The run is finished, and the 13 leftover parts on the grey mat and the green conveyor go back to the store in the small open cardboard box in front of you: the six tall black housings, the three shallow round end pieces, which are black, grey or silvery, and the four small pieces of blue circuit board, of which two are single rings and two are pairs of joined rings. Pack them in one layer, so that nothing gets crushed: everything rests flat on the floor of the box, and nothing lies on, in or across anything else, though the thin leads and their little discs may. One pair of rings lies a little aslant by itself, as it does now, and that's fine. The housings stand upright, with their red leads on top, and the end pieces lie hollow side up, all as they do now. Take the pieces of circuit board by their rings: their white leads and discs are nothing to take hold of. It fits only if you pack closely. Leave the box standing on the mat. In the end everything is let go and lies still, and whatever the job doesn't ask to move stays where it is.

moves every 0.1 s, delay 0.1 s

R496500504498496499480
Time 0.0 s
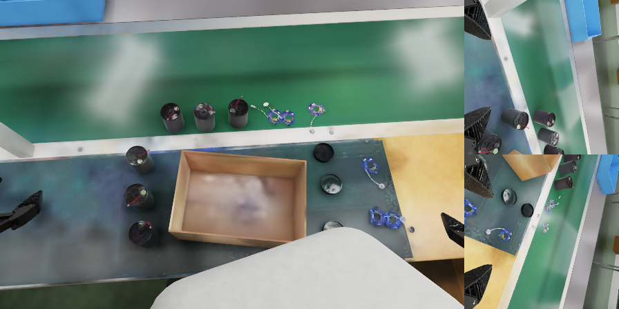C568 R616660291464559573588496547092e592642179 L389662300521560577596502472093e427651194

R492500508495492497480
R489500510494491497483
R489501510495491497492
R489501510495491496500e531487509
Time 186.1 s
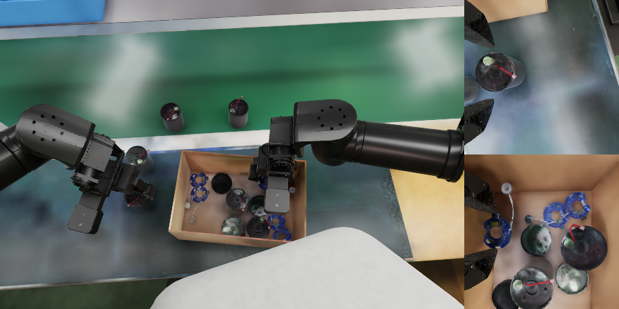C568 R524700312500600500400500509052e599606282 L438698302500600501403500523074e392596252

R502512500 L501506499
R501512501 L501504500
R502512501 L501503499
R502511501 L501503499
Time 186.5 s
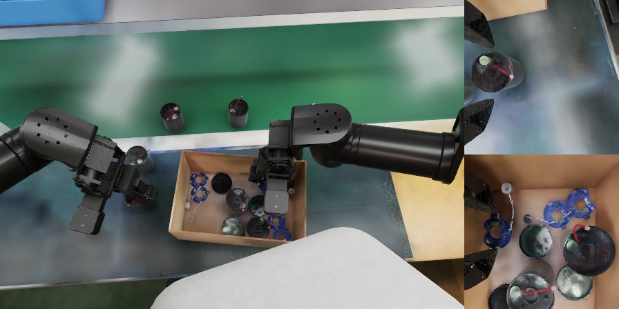C568 R525705312500600500400500509052e598607282 L438699302500600501403500523074e393597252

R502511501 L501503499
R501510500 L501503499
R501509500 L501503499
R501507500 L501503499
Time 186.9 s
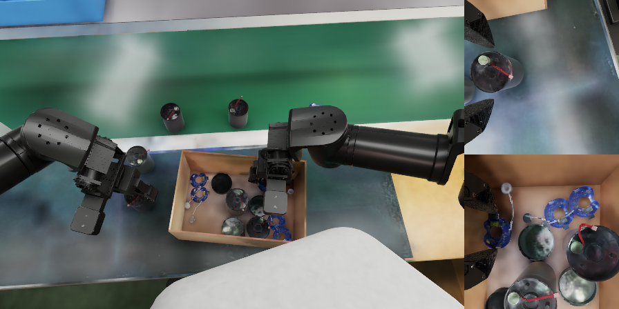C568 R525708313500600500400500509052e596609282 L438700302500600501403500523074e393597252

R502507500 L501502499
R501507499 L501502499
R501507499
R501506499
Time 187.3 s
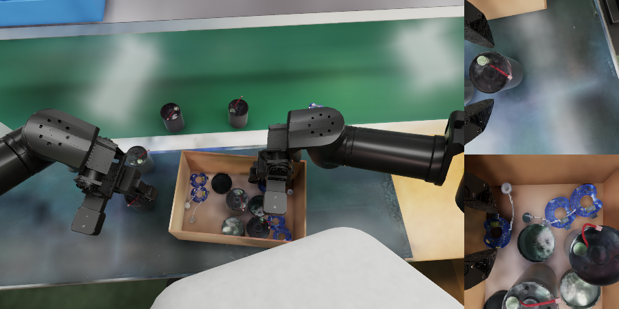C568 R525710313500600500400500509052e596610282 L438700302500600501403500524074e393598252

R502505499e500507497
R501507499e500507497
R501508498
R502509497
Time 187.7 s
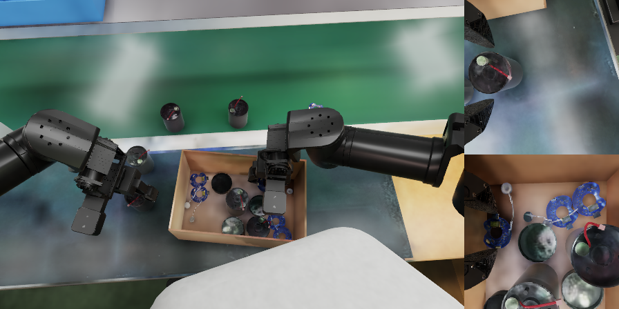C568 R525711314500600501400500509052e595611282 L438701302500600501403500524074e393598252

R502510495
R502510493
R502512492
R502513492
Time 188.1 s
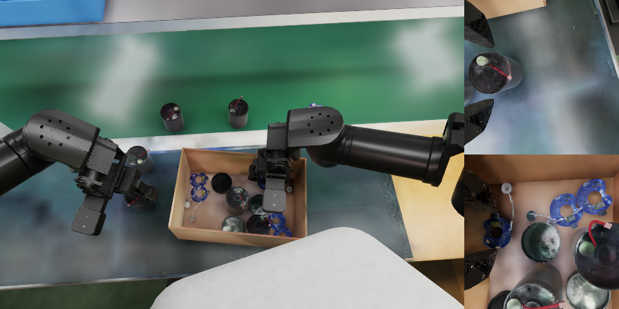C568 R525711316500600502400499510052e595611282 L438701302500600501403500524074e393598252

R502515491
R502515491
R502515491
R502515491
R502514491
R502514491
R502514491
R502514491
R502514491
R502514491
R502514491
R502514491
R502514491
R502514491
R502514491
R502512491
R502509491
R502507491
R502505491
R502503491
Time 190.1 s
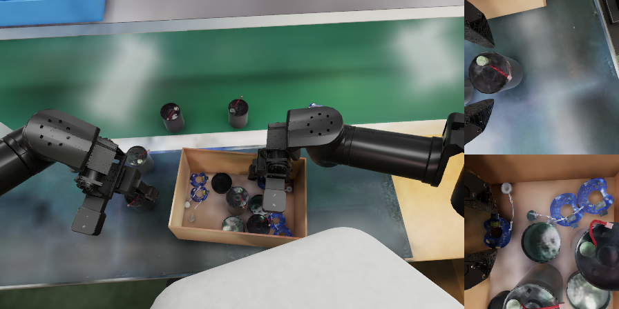C568 R525711316500600502400499509052e595611282 L438701302500600501403500524074e393598252

R503501492
R503500494
R502495499
R501493500501500500500
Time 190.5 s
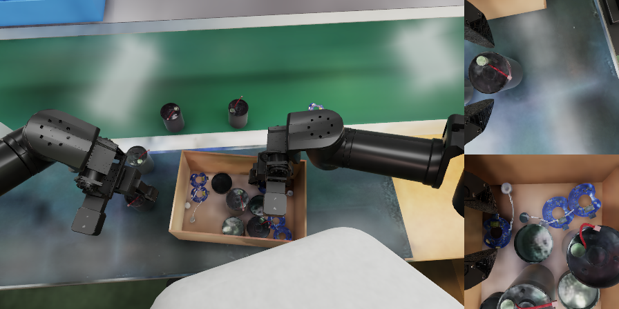C568 R525711312500600500400500509052e596611282 L438701302500600501403500524074e393598252

R501493502503500500500
R501495502503500500500
R501496501503500500500
R502497501
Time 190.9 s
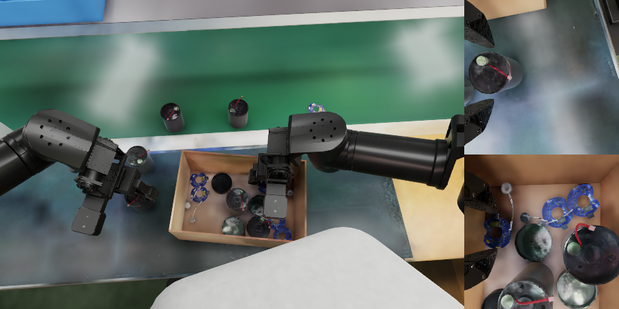C568 R525709312500600503400500509052e597610281 L438701302500600501403500524074e393598252

hold
hold
hold
hold
hold
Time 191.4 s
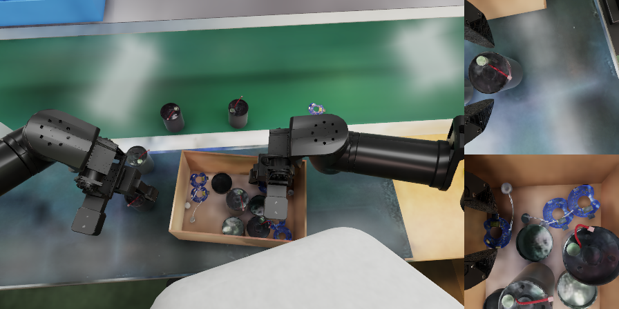C568 R525708313500600504400500509052e598610281 L438701302500600501403500524074e393598252

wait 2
R500503500
R500506500
R500507499
R499507498
R499506498
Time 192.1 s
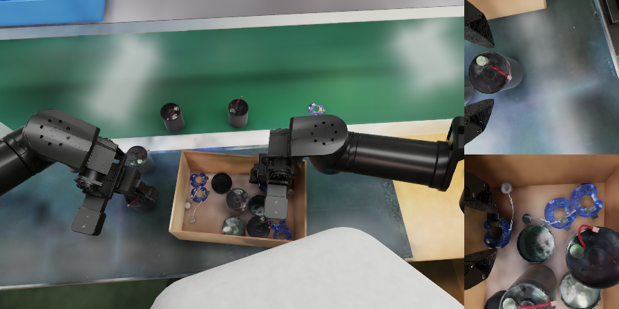C568 R525710313500600505400500509052e598611281 L438701302500600501403500524074e393598252

R499506499
R500506499
R500506498
R500505498
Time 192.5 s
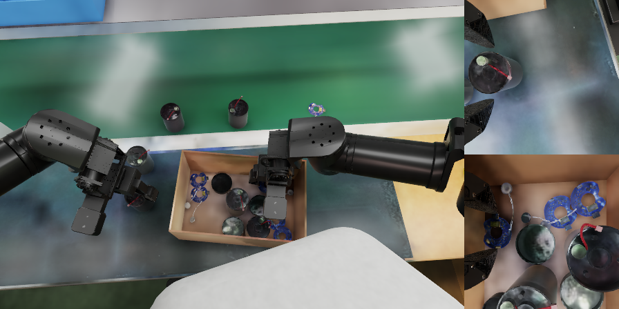C568 R525712313500600505400500509052e597612281 L438701302500600501403500524074e393598252

R499505498
R499505498
R499505498
R500505499
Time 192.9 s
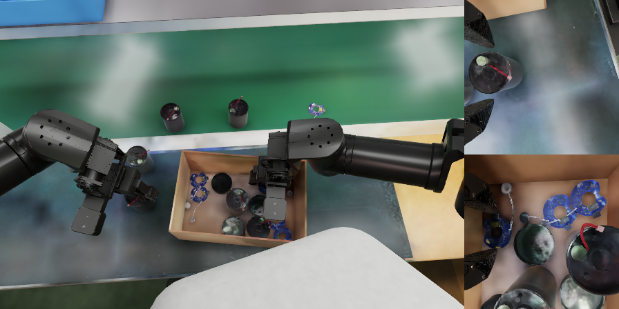C568 R525713313500600505400500509052e597612281 L438701302500600501403500524074e393598252

R500505499
R500505498
R499505498
R499504498
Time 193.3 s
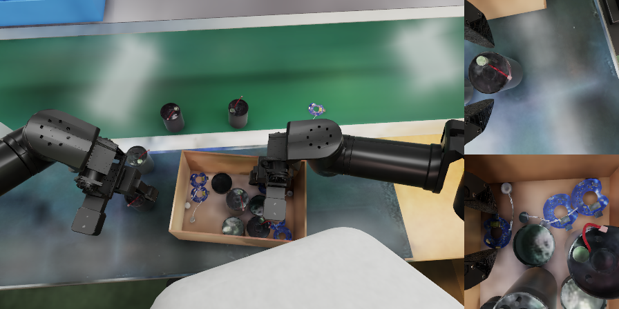C568 R525714313500600505400500509052e596613281 L438701302500600501403500524074e393598252

R499502498
R499501498
R499501498
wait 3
R500501499500500500514 L500500500500500500494
R500501499500500500506 L500500500500500500494
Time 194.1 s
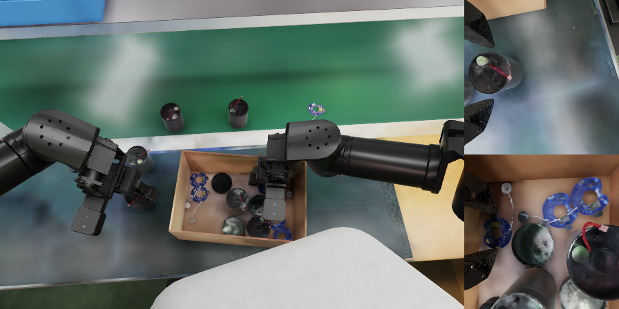C568 R525715313500600505400500509053e596613281 L438701302500600501403500524074e393598252

L500500500500500500488
L500500500500500500488
L500500500500500500488
L500500500500500500488
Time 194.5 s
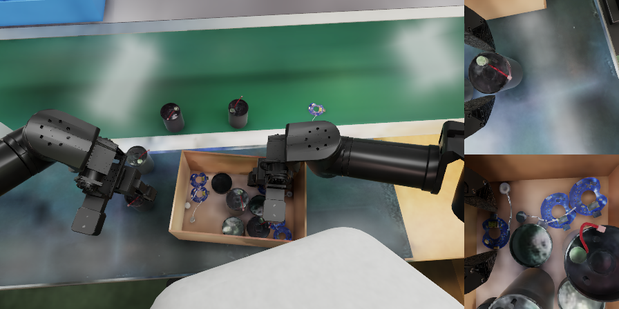C568 R525715313500600504400500509058e596613281 L438701302501600501403500524062e393598252

L500500500500500500488
L500500500500500500488
L500500500500500500494
L500500500500500500494
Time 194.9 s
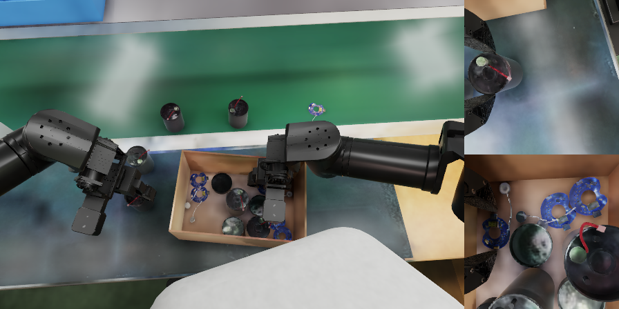C568 R525715313500600504400500509058e596613281 L438701302501600500403500524059e393598252

R500494500 L500494500500499500494
R500488499 L501488500500499500504
R500484500 L501484502
R500484500 L501483502
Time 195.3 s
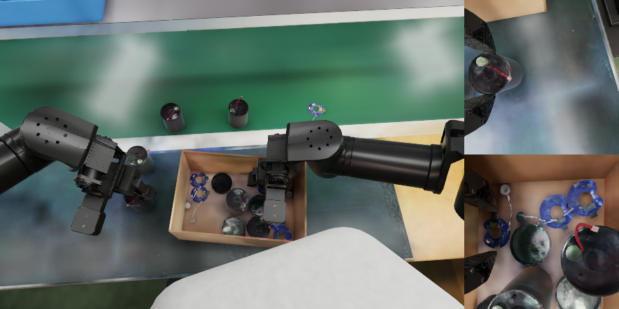C568 R525713312500600504400500509058e597612281 L439698302500600500403501522059e392597252

R499484499 L501483502
R499484499 L501483502
R499484500 L501483502500499500500
R500485500 L501483502
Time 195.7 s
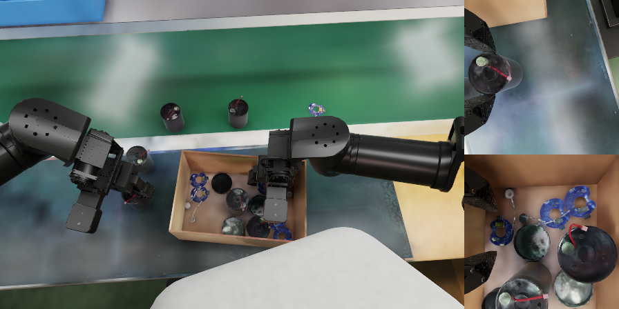C568 R525707311500600504400500509058e599610281 L439693302500600500402501522059e392595252

R500485500 L503484502
R500484500 L504484501
R500484501 L505484501
R500484501 L505484501501499500500
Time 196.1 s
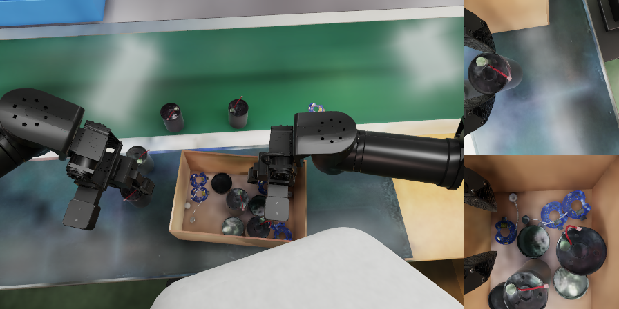C568 R525701311500600504400500509058e600608281 L440687302500600499402501521059e392593252

R500484501 L505484501
R500484501e503500498 L505484502
R500484501e503500498 L504485502
R499486499 L505485502500499500500
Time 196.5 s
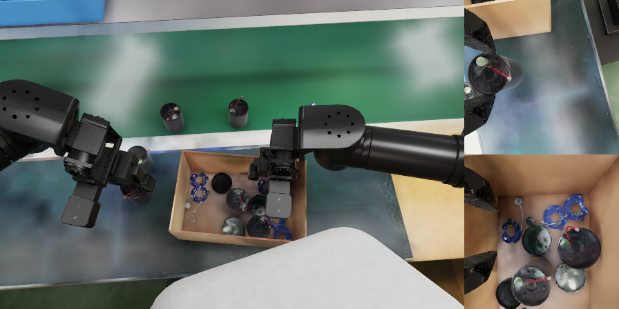C568 R525695311500600505400500509058e602606281 L442681302500600500402500520059e391591252

R500486499 L506485501
R500484501 L508486502e501501501
R500483502 L509486502e501501501
R500484502 L510486502501500500500
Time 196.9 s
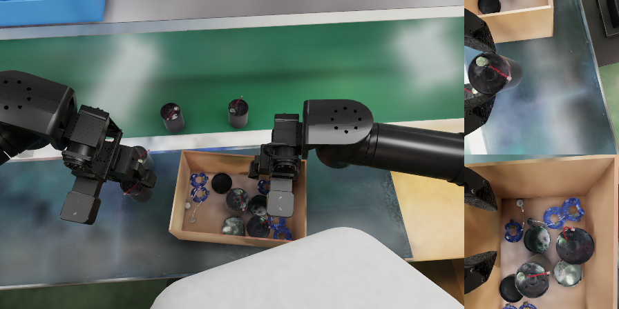C568 R525689310500600504400500509058e603605281 L444676303500600499402500519059e391590252

R501484502 L509486502
R501484501 L509485502501500499500
R500484501 L509485502
R500484501 L508485502501499500500
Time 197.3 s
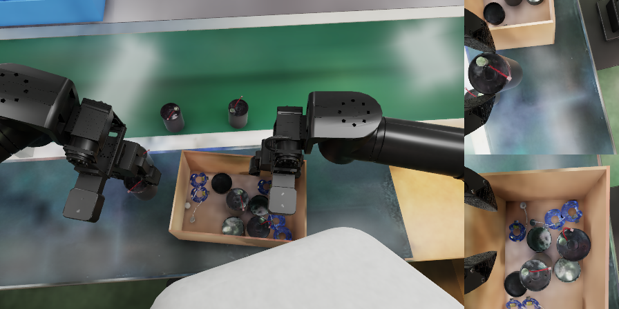C568 R525683310500600504400500509058e604603281 L447671303500600499402500518059e392589253

R500484502499501500500 L510486503
R501484502498503500500 L511487502
R501485503498504500500 L511487502
R501485503498504501500 L511487502
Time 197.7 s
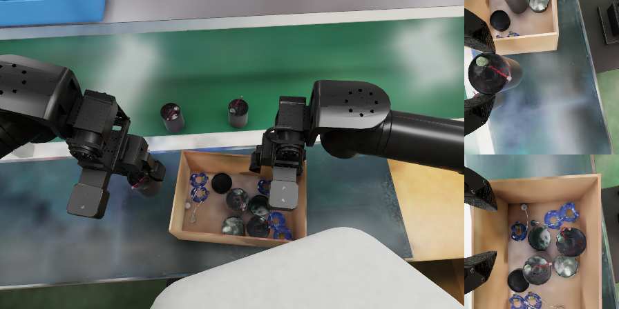C568 R525677310500600502401500511058e604600281 L451666304500600500401500517059e393587255

R501484503498504501500 L511487502500499500500
R501484503498504500500 L510488501
R503488507496507501500e500488503 L511489502
R505492511495509501500e501487503 L512489502
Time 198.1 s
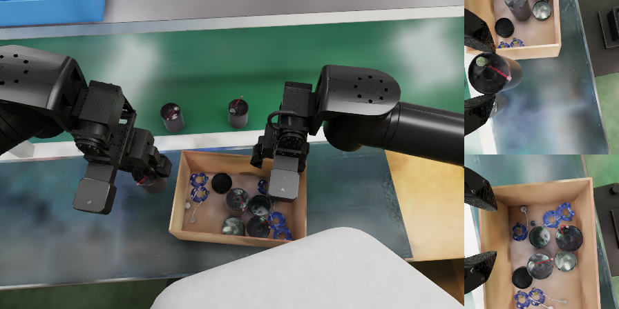C568 R525672311499600498402500518058e605598282 L455661304500600500401500515059e394585257

R509495514495510501500 L513489502
R508497513495510501500 L513490502
R508498514495510501500 L514491502501500500500
R508498513494510502500 L514491501
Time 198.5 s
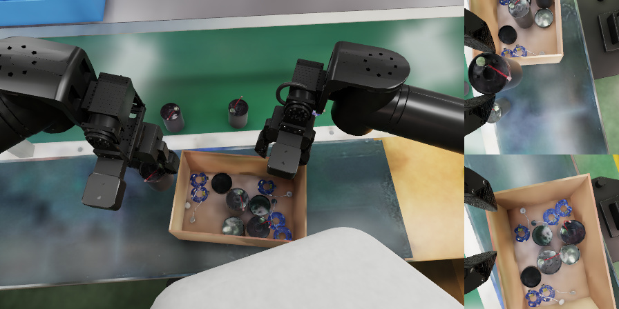C568 R528670316497599490405500531058e605596282 L460658305500600500401500515059e397584259

R508499513494511503500 L514492501500500500500
R508500513495511502500 L515492502
R508501513495511502500e501494501 L515493503
R507500512495510503500e501494501 L514494504501499500500
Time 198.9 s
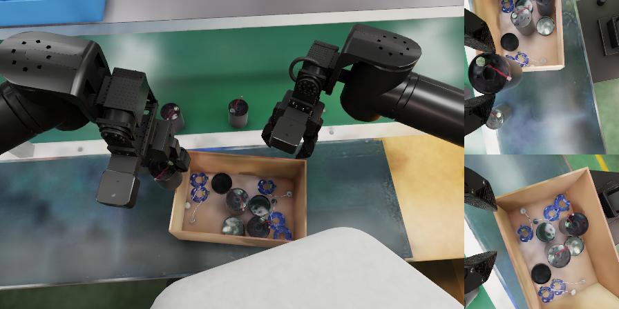C568 R530669320491598483411500545058e605596282 L465656305500600499401500515059e399583262

R509501514496511502500 L515495504
R509502514496511502500 L515495502
R508502513496511503500 L516495502
R508503513496512503500 L515496503
